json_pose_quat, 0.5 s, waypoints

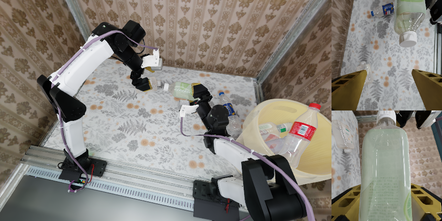R 349 -130 250, 83 55 11, -4 -13 99, 51. L 356 51 270, 12 -50 -85, -99 -13 -6, 93. Camera -92 -100 751, 53 10 -84, 19 -98 0
{"right": {"position": [0.349, -0.130, 0.250], "rotation": [0.323, 0.340, 0.576, 0.670], "gripper": 0.051}, "left": {"position": [0.356, 0.051, 0.270], "rotation": [0.154, 0.720, -0.640, 0.221], "gripper": 0.093}}

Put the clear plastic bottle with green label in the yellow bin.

{"right": {"position": [0.279, -0.251, 0.314], "rotation": [0.269, 0.649, 0.502, 0.503], "gripper": 0.010}, "left": {"position": [0.419, 0.126, 0.202], "rotation": [0.140, 0.772, -0.594, 0.177], "gripper": 0.094}}
